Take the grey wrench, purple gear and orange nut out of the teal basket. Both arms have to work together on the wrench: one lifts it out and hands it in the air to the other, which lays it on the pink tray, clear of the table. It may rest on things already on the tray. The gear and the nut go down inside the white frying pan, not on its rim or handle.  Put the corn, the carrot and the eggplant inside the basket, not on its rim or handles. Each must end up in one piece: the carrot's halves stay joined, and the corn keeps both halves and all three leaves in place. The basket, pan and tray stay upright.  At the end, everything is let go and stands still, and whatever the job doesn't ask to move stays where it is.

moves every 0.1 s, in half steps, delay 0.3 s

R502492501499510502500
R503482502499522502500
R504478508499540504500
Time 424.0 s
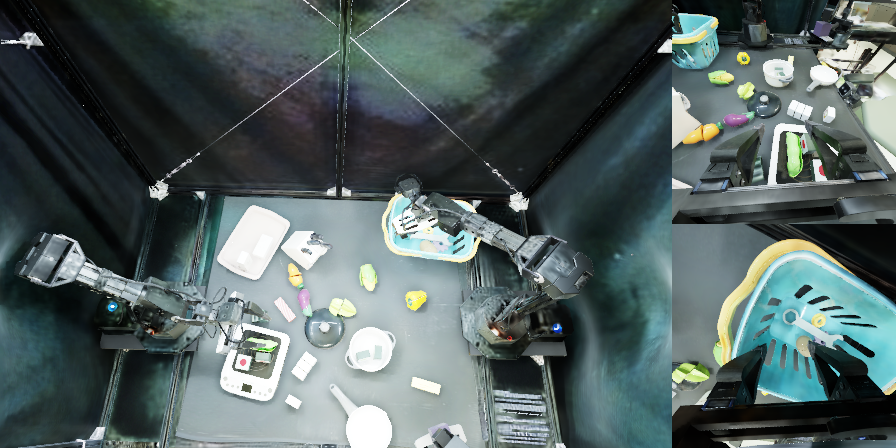C566 R556791370494599512593501536061 L456784296589543485488491401060

R504472512502552508500
R504470519502560511500
R507472522502566511500
R507476522502570511500
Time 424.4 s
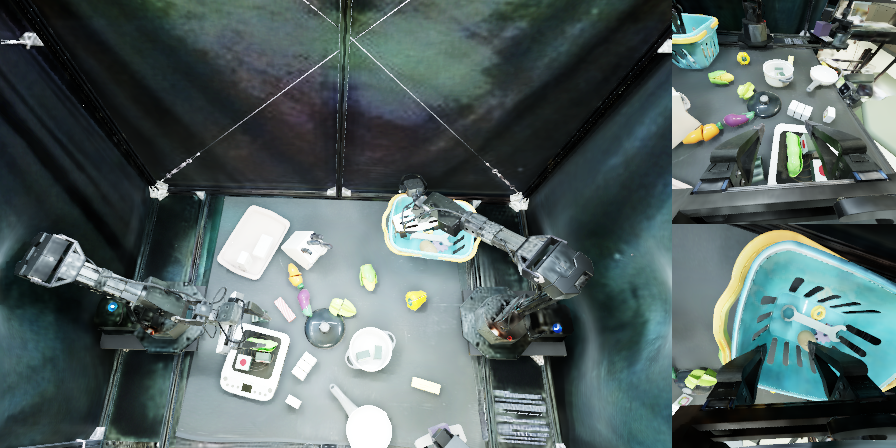C566 R556790368496599510599503515061 L456784296589543485488491401060

R509478523502570511500
R507480522502570511500
R509482523502570511500
R508486520502570511471
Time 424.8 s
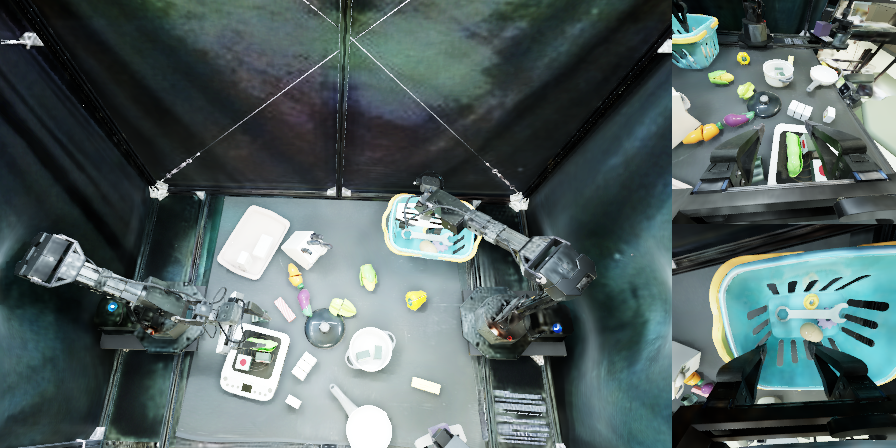C566 R558788370495599511596507471061 L456784296589543485488491401060

R510488521502570511471
R509494518500568510483
R510498517500568510500
R511502515500570510500
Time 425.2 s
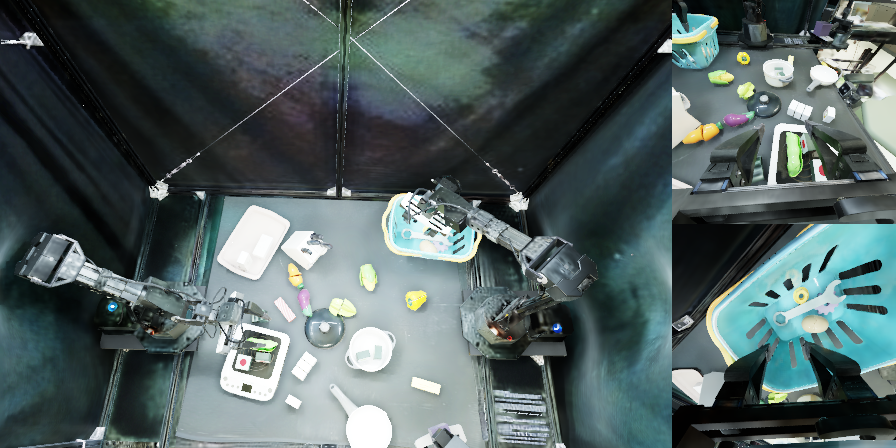C566 R559788371495599512577511437042 L456784296589543485488491401060

R513506513500570510500
R514512512499568509500
R514516512499568509500
R512530511498564506500
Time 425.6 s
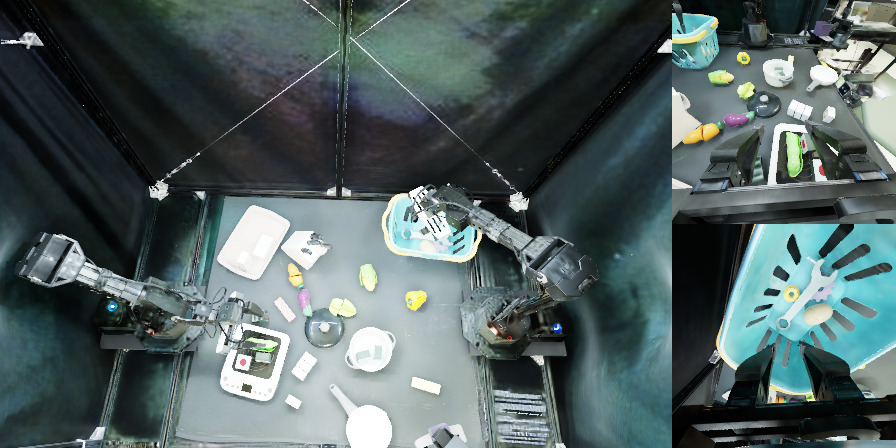C566 R559789373495599513540514410033 L456784296589543485488491401060

R512540511498558506500
R510546510499540504500
R509548508501526503500
R510532507500512500500
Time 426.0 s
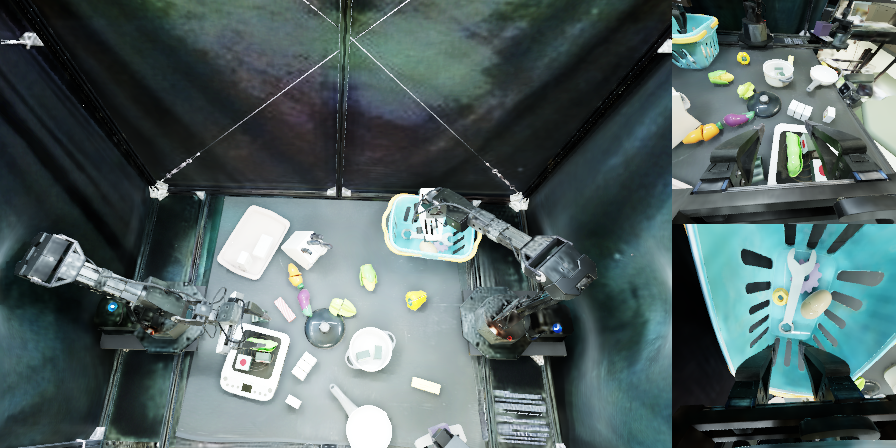C566 R560793374495599514494513401033 L456784296589543485488491401060

R509514504
R509504504
R509502504
R507502505
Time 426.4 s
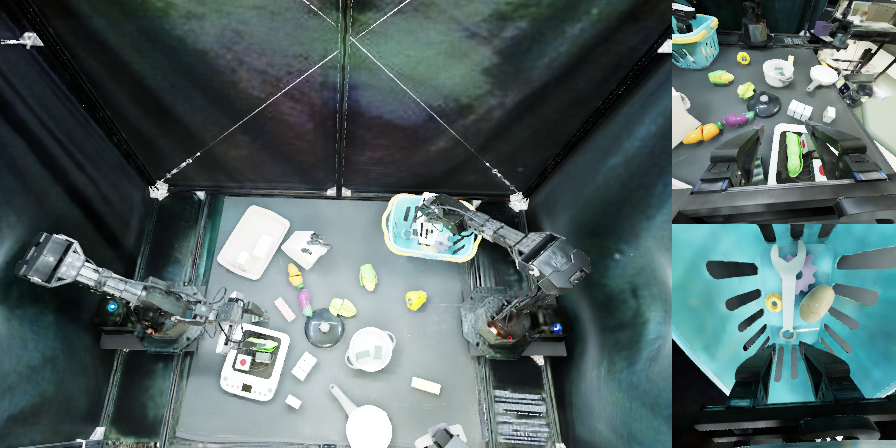C566 R560799375495599514484513402033 L456784296589543485488491401060

R508500506
R508500503
R504500501
hold
hold
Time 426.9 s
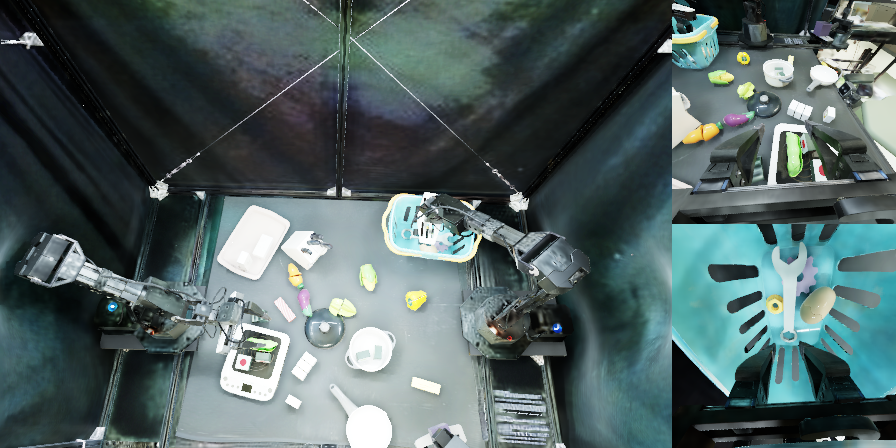C566 R561799375495599514483513402033 L456784296589543485488491401060

hold
R506524499499500494500
R512550493498502489500
R509562494497500491500
R501558496
R496548495
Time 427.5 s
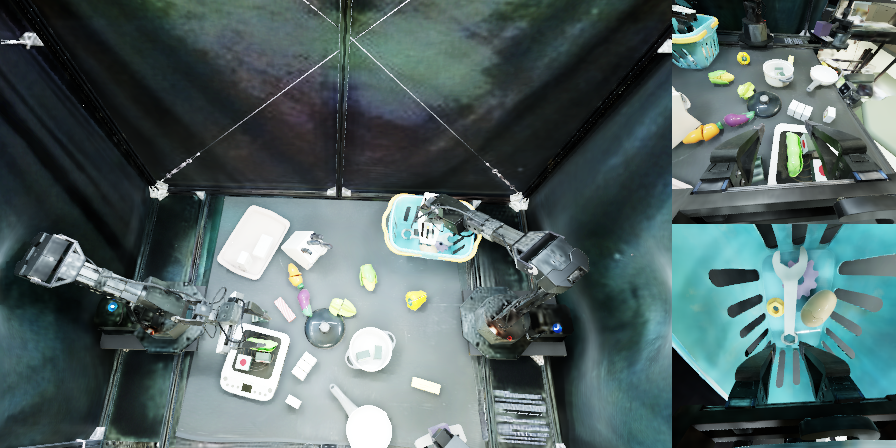C566 R562802376497599514482513402033 L456784296589543485488491401060

R495538497
R496524495
R495512494
R495504497500500500467
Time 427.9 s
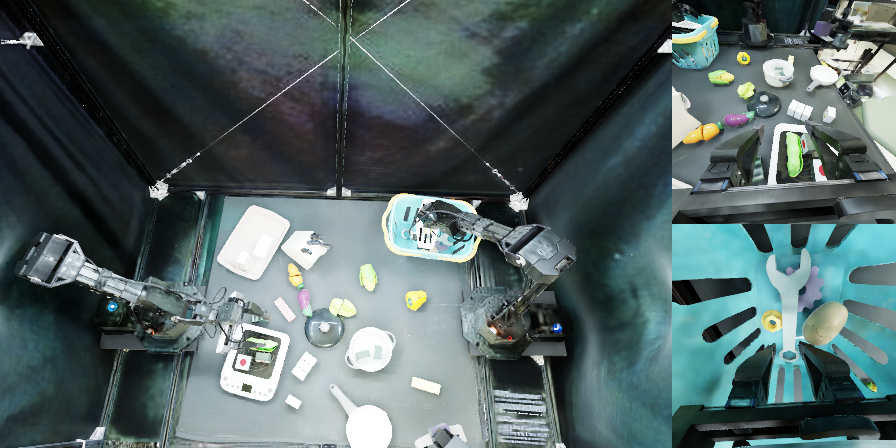C566 R564811376501599513482513402033 L456784296589543485488491401060

R495502497500500500467
R496502495500498500481
R495502497500498500481
R496502495500498500481
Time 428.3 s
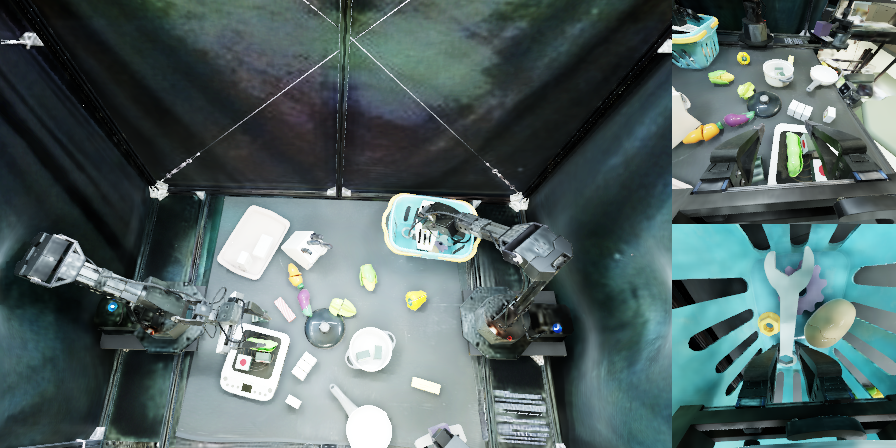C566 R564813375500599513482513403020 L456784296589543485488491401060

R496502495
R497502498
R498502496
R498502496
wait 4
R498486496
R497472498
R496458499
R494446508
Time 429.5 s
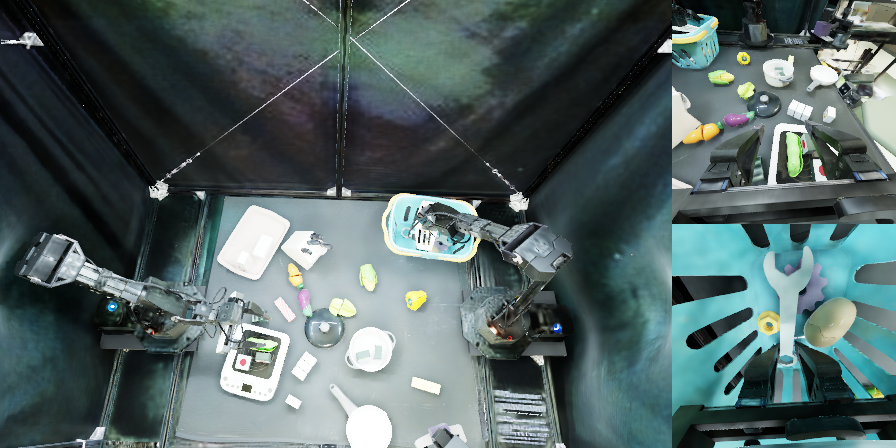C566 R563813375500599513483513402020 L456784296589543485488491401060

R488430511505498503490
R485418511506496502490
R477392501514476505490
R470374491520460509490
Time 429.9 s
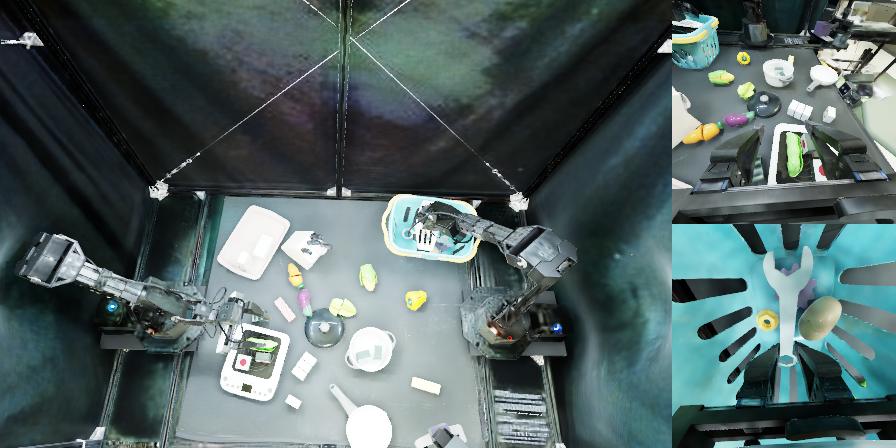C566 R563808373502599511483512402020 L456784296589543485488491401060

R462380484528444512490
R461398479531438511490
R463420472535434509490
R467438470534434506490
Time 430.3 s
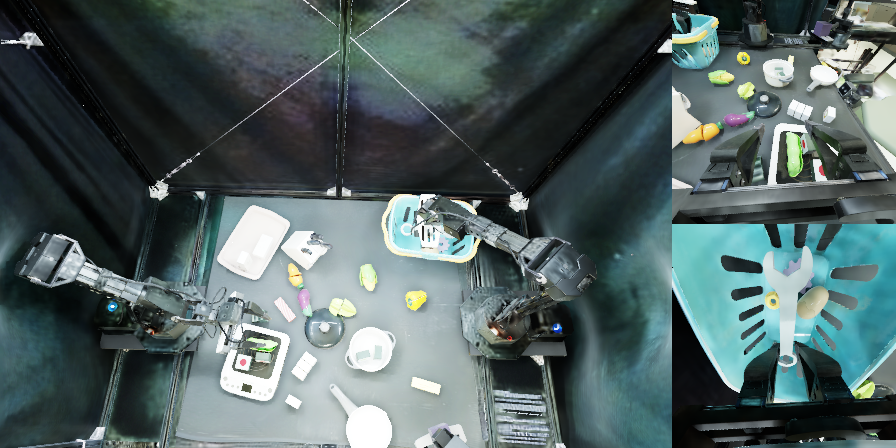C566 R559792371497598518500518402020 L456784296589543485488491401060

R468452469536434508490
R470460470537436506490
R468464469539436507490
R467464470540436505490
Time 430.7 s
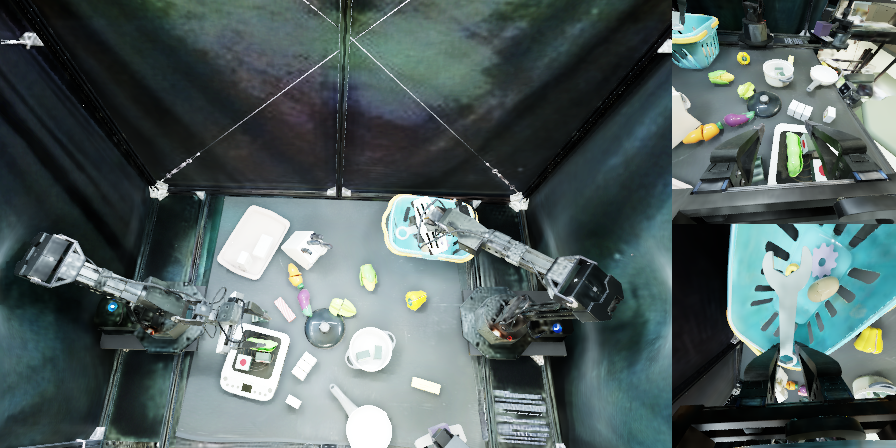C566 R552779364479592533542539418020 L456784296589543485488491401060

R465464469542438507490
R464466468542438507490
R461468469544438506490
R459468467546440507490
